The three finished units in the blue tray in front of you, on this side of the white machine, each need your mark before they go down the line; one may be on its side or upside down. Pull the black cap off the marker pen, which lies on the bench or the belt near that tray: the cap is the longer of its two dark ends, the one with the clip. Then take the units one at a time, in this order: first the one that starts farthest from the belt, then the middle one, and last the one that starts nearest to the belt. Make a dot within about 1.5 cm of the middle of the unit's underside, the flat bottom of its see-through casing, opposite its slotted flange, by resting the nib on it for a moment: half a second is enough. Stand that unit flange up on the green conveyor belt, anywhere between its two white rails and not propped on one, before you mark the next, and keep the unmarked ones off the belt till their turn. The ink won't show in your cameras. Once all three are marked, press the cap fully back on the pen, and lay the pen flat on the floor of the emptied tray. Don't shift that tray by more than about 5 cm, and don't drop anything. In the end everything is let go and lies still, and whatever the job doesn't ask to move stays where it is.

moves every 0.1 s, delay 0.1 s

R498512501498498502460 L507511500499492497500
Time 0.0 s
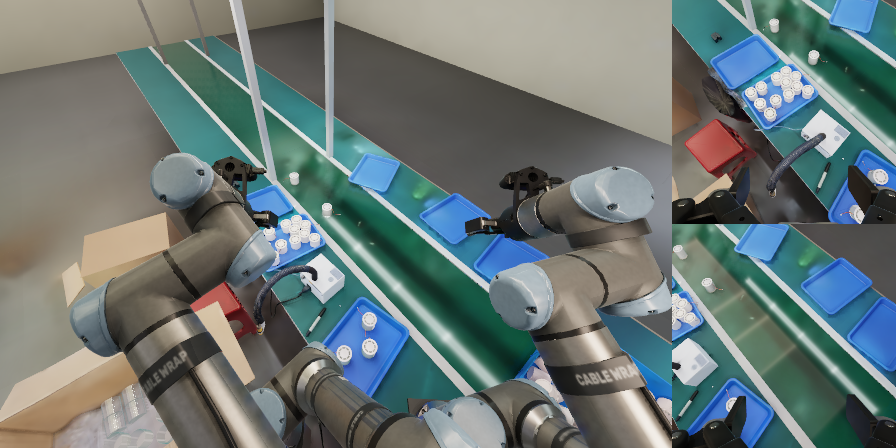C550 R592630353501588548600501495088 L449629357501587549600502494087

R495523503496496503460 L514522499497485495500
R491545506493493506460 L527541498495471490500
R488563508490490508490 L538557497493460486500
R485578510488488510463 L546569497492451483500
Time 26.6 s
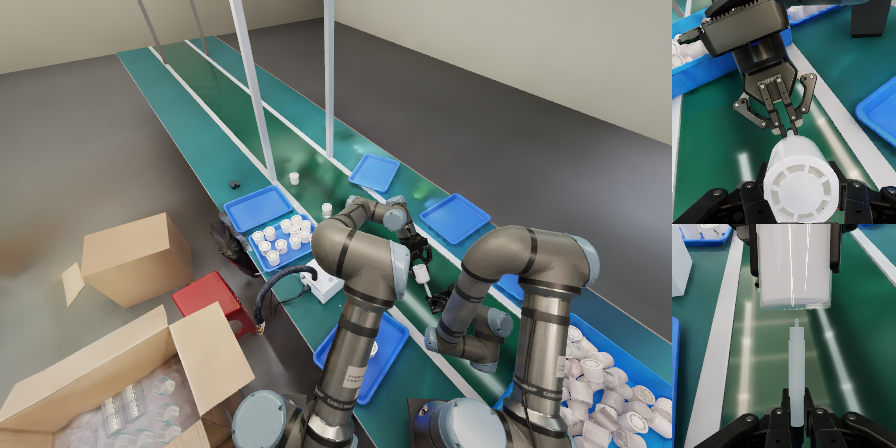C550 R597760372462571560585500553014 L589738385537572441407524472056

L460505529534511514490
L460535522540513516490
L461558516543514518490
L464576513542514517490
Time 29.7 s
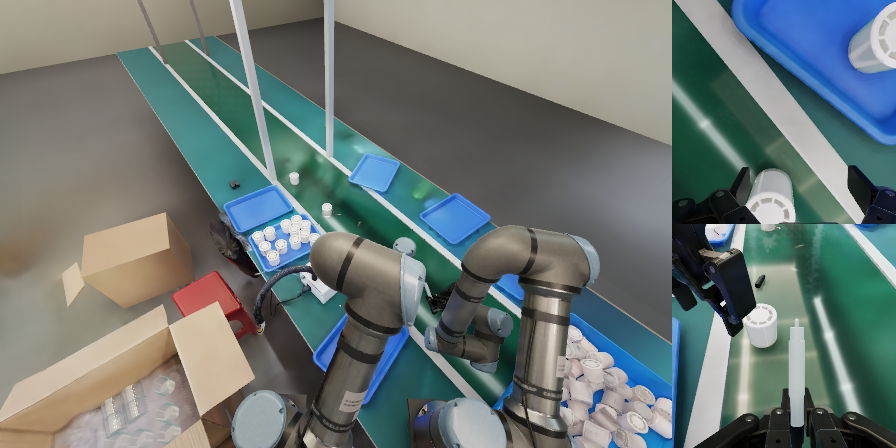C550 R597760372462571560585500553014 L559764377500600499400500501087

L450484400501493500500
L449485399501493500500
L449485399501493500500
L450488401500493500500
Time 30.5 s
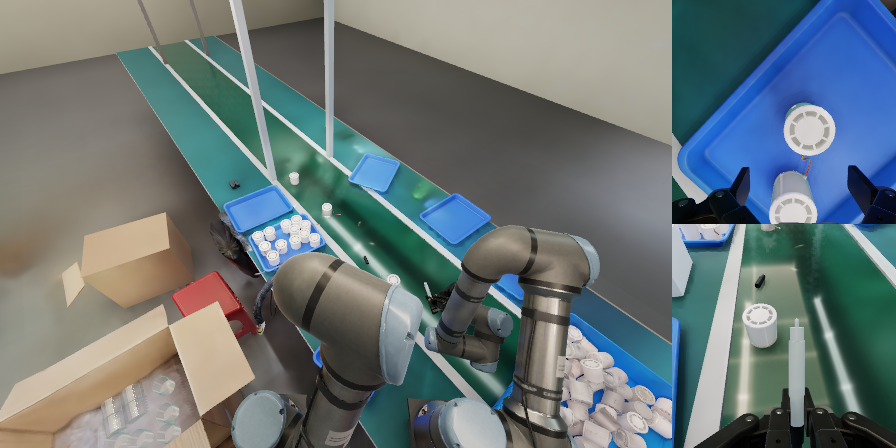C550 R597760372462571560585500553014 L537758330499600500401499489087

L493517484
L497511492
L499505496
L500503499
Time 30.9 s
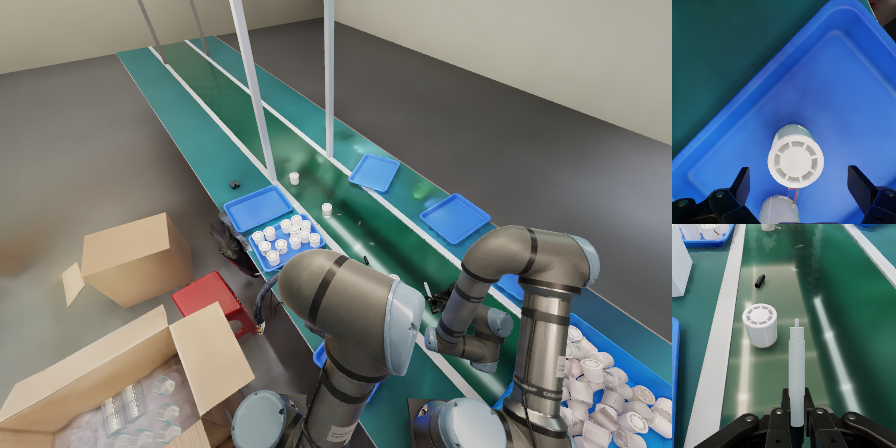C550 R597760372462571560585500553014 L534763325500600500401500488087

hold
hold
hold
hold
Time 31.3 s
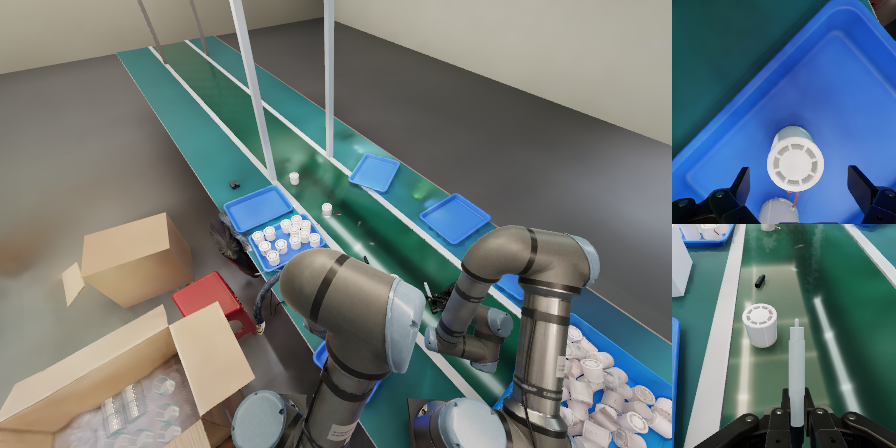C550 R597760372462571560585500553014 L534763324500600500401500488087

hold
L501509500
L501519500
L501527500
L501533500
L501530500
L500527500
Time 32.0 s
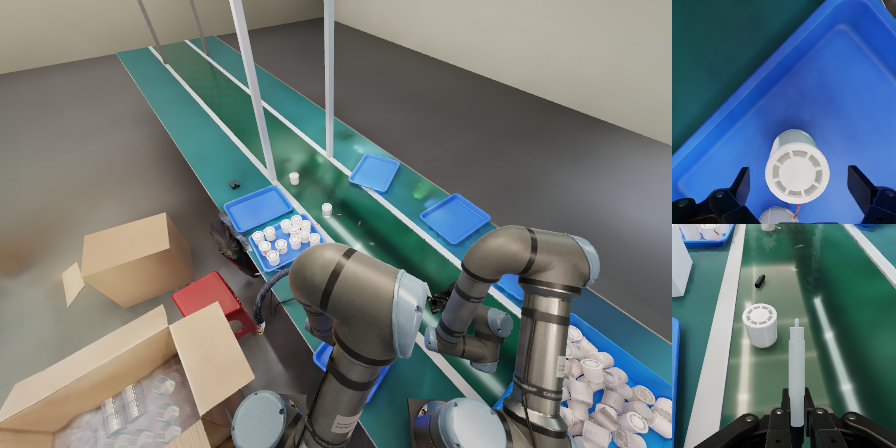C550 R597760372462571560585500553014 L534769325500600500401500487087

L500519500
L500512500
L500507500500500500460
L500504500500500500460
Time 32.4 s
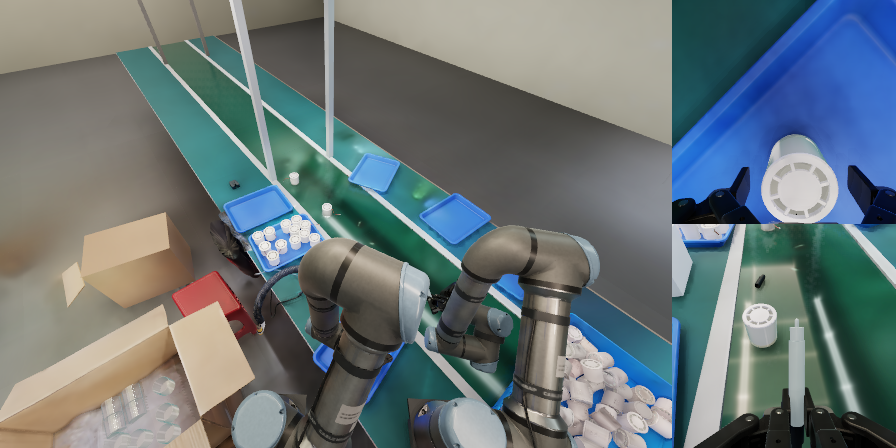C550 R597760372462571560585500553014 L535774325500600500401500487087

L500502500500500500460
hold
L500499500500500500460
L500499500500500500460
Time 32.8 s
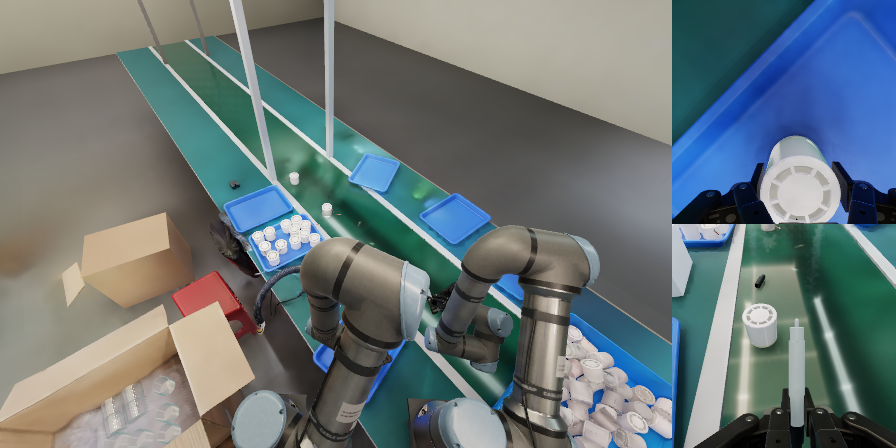C550 R597760372462571560585500553014 L535775325500600500401500487060

L500499500500500501460
L500499500500500501460
L500485500501500501460
L500471500
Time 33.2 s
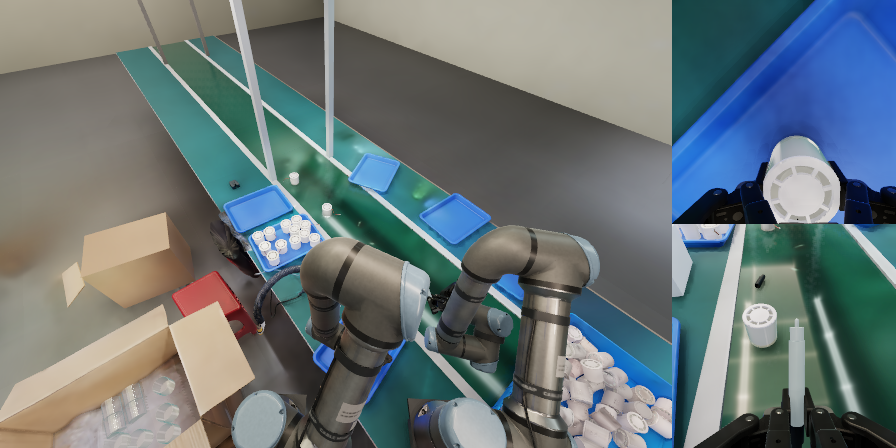C550 R597760372462571560585500553014 L534775324500600499401500487056

L505448505499499499490
L509429510497499498490
L522424526491496496490
L534423540486494495490
